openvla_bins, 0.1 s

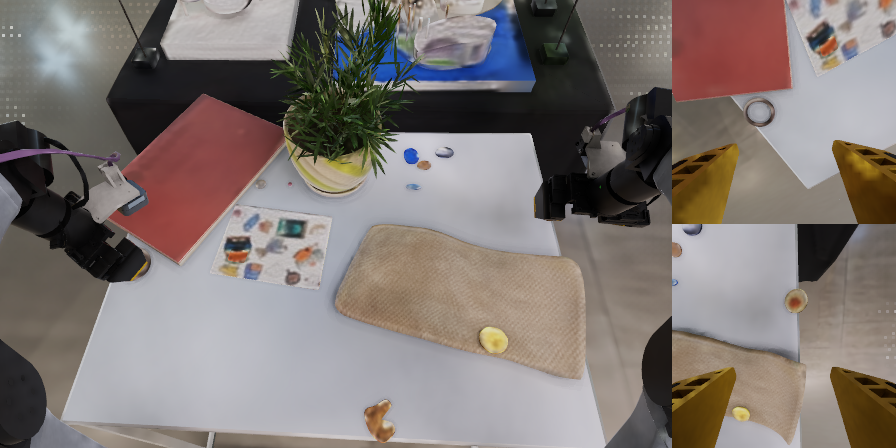R 385 -17 694, 1 26 97, 100 8 -3, 89. L -346 36 674, 15 35 93, 79 52 -32, 93. Camera 728, -4 -51 -86

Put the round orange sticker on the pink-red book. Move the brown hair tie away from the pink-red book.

130 126 139 125 128 128 242 125 130 138 125 131 136 255
